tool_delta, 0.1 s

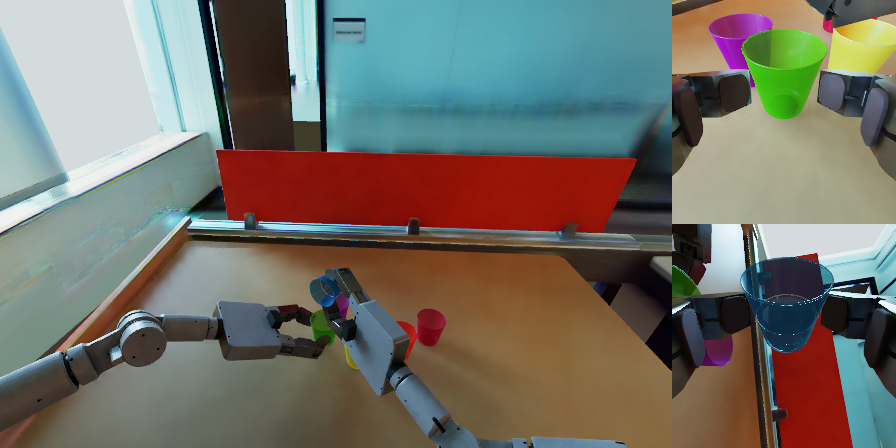R -16 565 647, -48 1 88, 16 -98 9, 56. L -42 702 625, 77 48 42, 46 3 -89, 50. Base. Camera 755, 0 50 87, 100 0 0

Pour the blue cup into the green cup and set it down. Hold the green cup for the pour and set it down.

R501501499498500495474 L500500500500500500481 B500500500
